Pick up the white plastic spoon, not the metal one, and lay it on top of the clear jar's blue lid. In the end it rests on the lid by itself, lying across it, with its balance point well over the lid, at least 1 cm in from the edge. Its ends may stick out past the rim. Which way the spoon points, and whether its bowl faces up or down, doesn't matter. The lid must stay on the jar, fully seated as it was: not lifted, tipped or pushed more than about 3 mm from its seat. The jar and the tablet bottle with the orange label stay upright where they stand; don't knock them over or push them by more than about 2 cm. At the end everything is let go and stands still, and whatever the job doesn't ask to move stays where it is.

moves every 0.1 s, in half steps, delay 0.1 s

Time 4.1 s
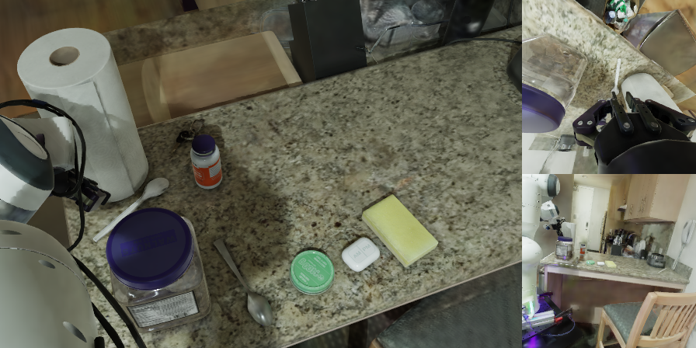C554 R435671364528590533423501564026e478578245

R494564509
R501564504
R502564503
R501558502
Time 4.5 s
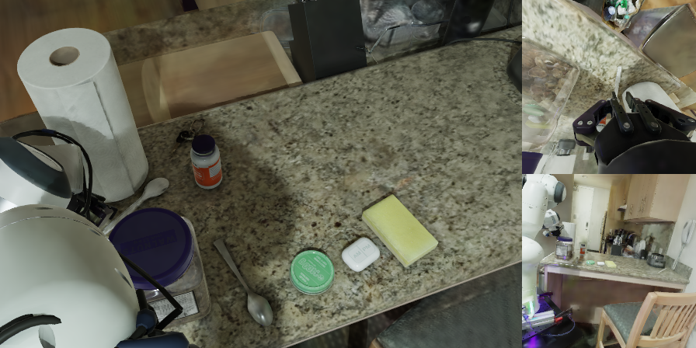C554 R434685365530589534424500565026e480582253

R499548503
R501530502
R501520502
R501510502
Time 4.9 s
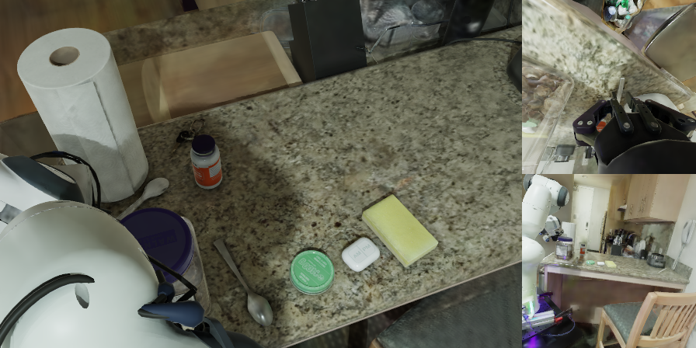C554 R434694365530589534424500565026e481584258

R500510500
R500508500502500499474
R501504502502500499474
R502504499500500500477
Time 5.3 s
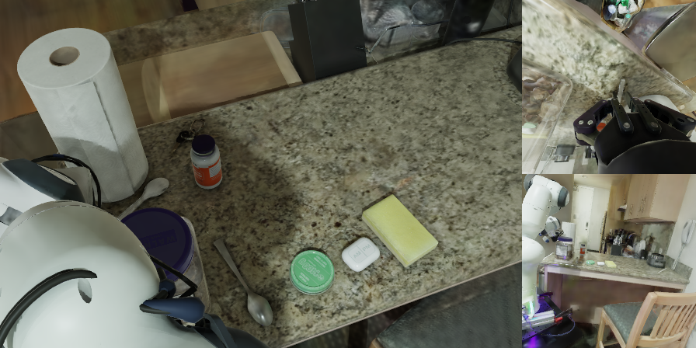C554 R434695365530589535424500565018e481585259

R502504499498500501487
R502504499498500501491
R502504499498500501491
R502492499498500501491
R502480499
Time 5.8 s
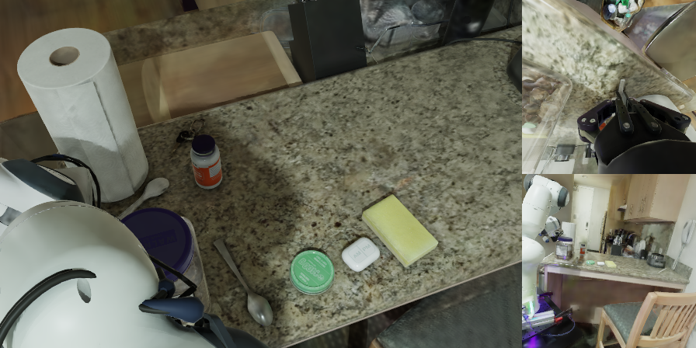C554 R434695365530589535424500565009e481584258

R502446496
R500420493
R501400484
R502400482
